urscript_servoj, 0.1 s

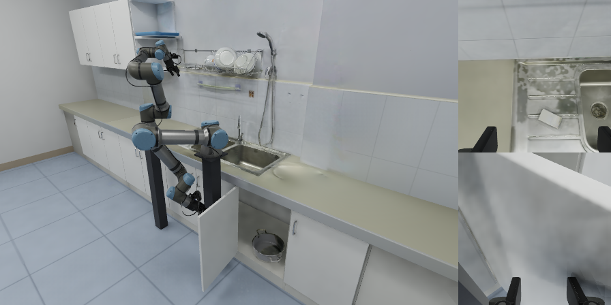R joints -118 -8 130 -164 -84 -173, -144 -487 563, 61 -46 -64, -61 -79 -1, 45. L joints -46 -55 -109 -85 72 41, 380 439 1341, 48 0 -88, -1 -100 0, 87. Camera -1088 -1492 1600, 69 61 -39, 66 -75 0
servoj([-2.0510, -0.1321, 2.2695, -2.8619, -1.4599, -3.0184]) # right
rq_move(125) # right
servoj([-0.7986, -0.9591, -1.9052, -1.4851, 1.2524, 0.7179]) # left
rq_move(1) # left

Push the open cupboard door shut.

servoj([-1.8182, -0.1440, 2.2401, -2.8574, -1.3686, -2.9243]) # right
rq_move(123) # right
